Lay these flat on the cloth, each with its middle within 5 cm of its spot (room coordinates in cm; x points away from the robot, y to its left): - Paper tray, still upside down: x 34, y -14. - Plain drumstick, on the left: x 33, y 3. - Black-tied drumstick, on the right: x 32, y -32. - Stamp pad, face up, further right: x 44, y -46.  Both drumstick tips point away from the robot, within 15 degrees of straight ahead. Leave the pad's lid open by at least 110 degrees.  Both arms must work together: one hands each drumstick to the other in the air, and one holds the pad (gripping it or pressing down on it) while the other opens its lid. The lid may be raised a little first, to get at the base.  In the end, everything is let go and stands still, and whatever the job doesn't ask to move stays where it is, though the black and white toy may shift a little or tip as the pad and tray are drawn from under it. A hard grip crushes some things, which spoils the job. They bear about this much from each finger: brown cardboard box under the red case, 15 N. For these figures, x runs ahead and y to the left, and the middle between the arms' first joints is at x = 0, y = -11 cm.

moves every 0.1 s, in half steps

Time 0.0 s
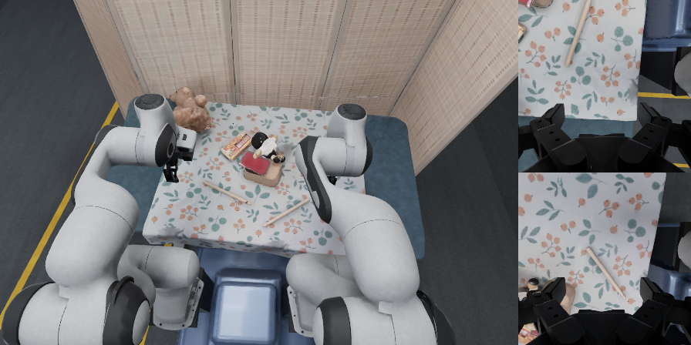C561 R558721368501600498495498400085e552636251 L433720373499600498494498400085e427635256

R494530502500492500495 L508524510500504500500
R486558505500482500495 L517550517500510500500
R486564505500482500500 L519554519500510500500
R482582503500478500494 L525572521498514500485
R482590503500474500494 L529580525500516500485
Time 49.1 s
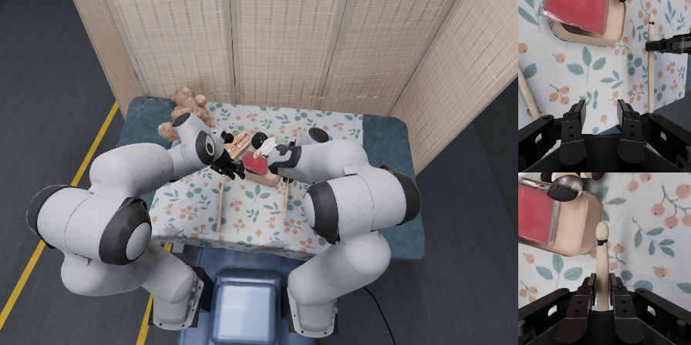C561 R533772391482598502598518489015e551630306 L482748382547588489585452480037e425628294

R556528463499492474490 L424524493500494510500
R562534459499490470490 L410528496500492510500
R551528468499494478490 L426522499502494510500
R545536472501496484490 L422524500504494510491
R545546476501498488490 L420526502504494510491
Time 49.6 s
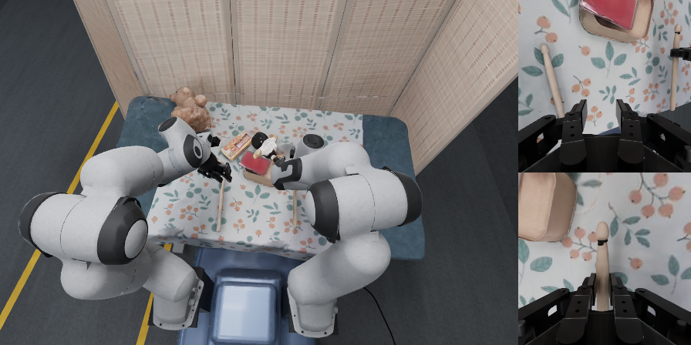C561 R541777385495600499600505496015e551630307 L469753381544589490588455486032e423628292

R549558474501498488490 L408530502504494510493
R541552480500500490490 L426524501504496510500
R535554484500500492490 L422526502504496510500
R528556491 L418528502507496512500
R526562493 L406532502507494512500
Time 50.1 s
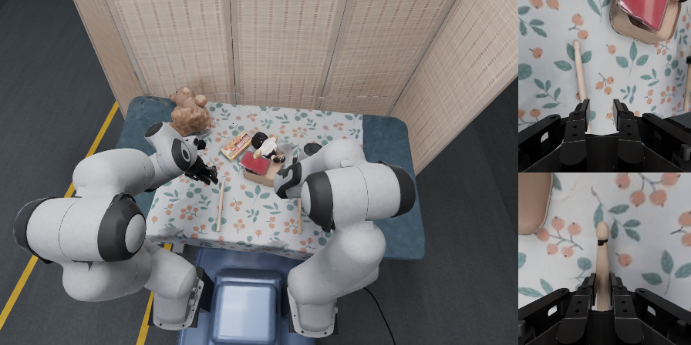C561 R546785381499600499600501496015e550632313 L455757381542591494590458490028e422628292

R522552493 L424526503504496510500
R516544495 L420526502504496510492
R510536500 L416530504505496512492
R506532504 L404534504503496512495
R506524504 L422530504502498510500
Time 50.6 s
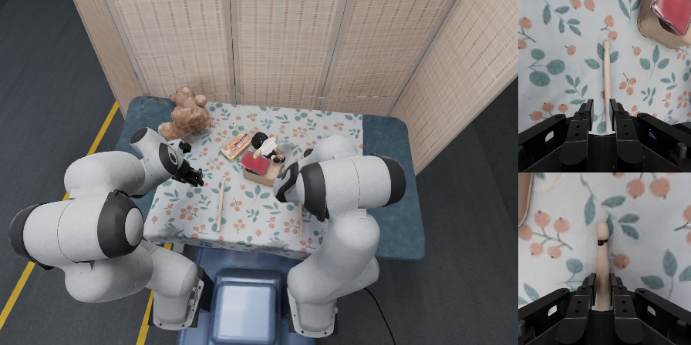C561 R548791380500600499600500496015e548635319 L442761380540592497592460495020e421628291

R506522506 L418534506501496512500
R506522506 L412538506501496514500
R506518508 L428534505501498512500
R506516508 L448526504500502510500
R506514508 L470520505500504510500
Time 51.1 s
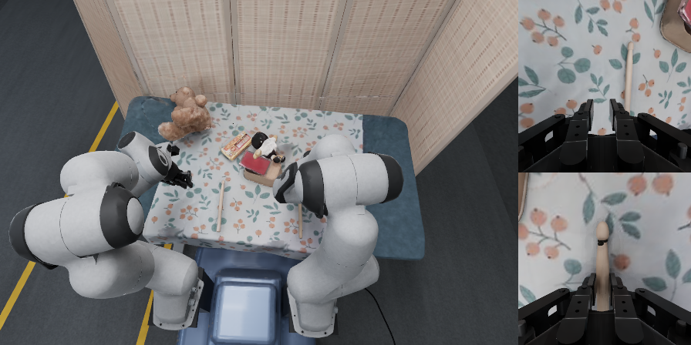C561 R548793379500600499600500496015e548636321 L432765380538593499593462498020e420628293

R506512508 L480514507500504508500
R504512508 L482512507500504508500
R504510508502500500528 L484512507500504508500
R504510508502500500528 L486510507500504506500
R504508504502500500527 L490508506
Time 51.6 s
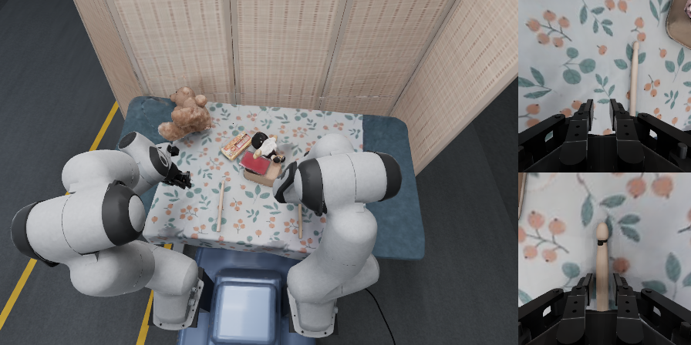C561 R548794380500600500600500496028e548636322 L430766380535594499594465497020e421628295

R502504502500500500518 L494504506
R500502500500500500509 L496500506
L498498504
hold
hold
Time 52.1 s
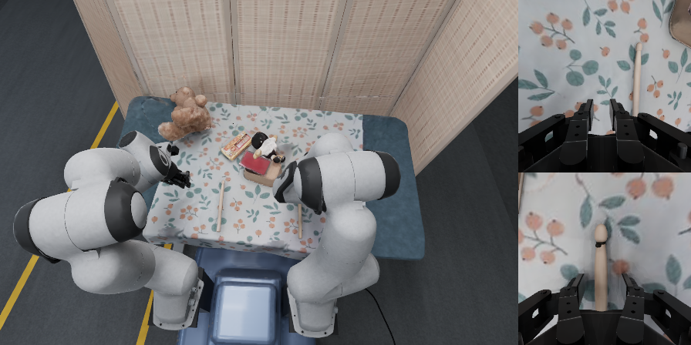C561 R548795381500600500600500496042e548637323 L429766381534594499594466496020e421628296

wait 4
R500468500
R500444500
R500436498
R498426494
R496430490
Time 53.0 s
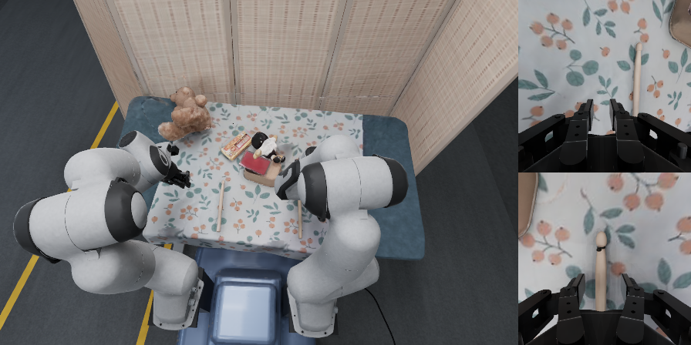C561 R549788383500600501600500497042e549634317 L429766381534594499594466496020e421628296

R493436486
R493446482
R495454480
R497462478
R499466478
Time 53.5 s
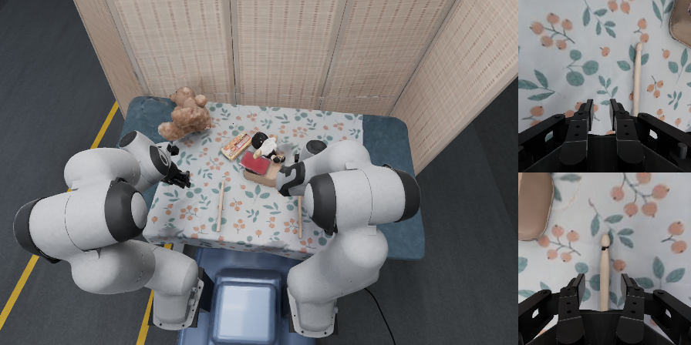C561 R547781384499600501600501498042e552631309 L429766381534594499594466496020e421628296

R499470480
R499470480
R501472480
R501476480
R503482480
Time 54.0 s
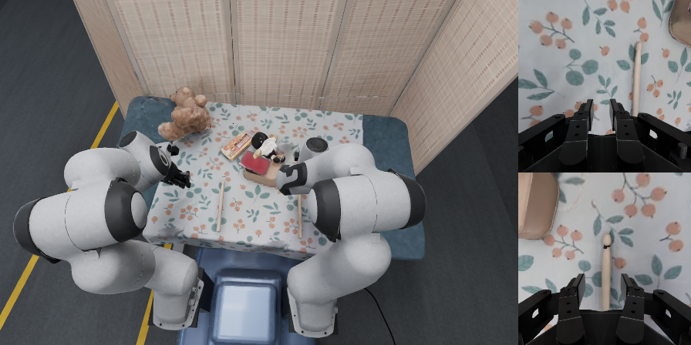C561 R547777384499600501600501498042e553630306 L429766381534594499594466496020e421628296

R503486480
R505490480
R505492480
R505492480
R501492484
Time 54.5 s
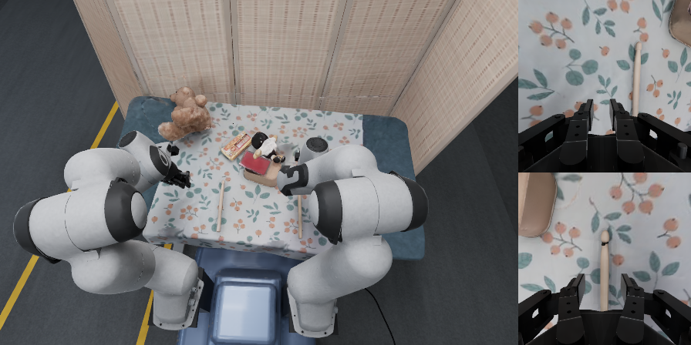C561 R548777383500600500600500497042e553630304 L429766381534594499594466496020e421628296

R499492488
R498494494
hold
hold
hold
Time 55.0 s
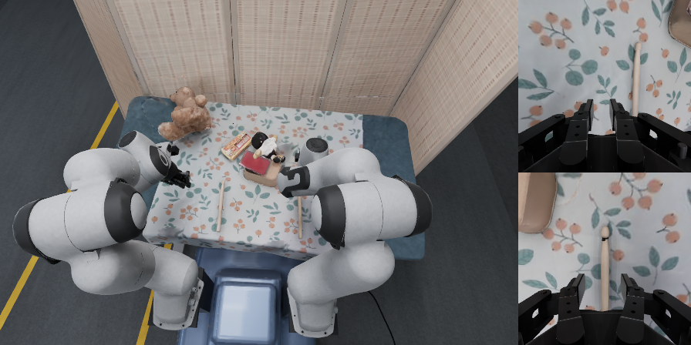C561 R547775381500600500600500496042e554629302 L429766381535594499594465496020e421628296

R502504502
R500504502
R500504502
R500504502
R500504502
R500504502
R500504502
R500504502
R500504502
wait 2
R500500504
R500500506
R500498506
R500498506
R489482513500510500500
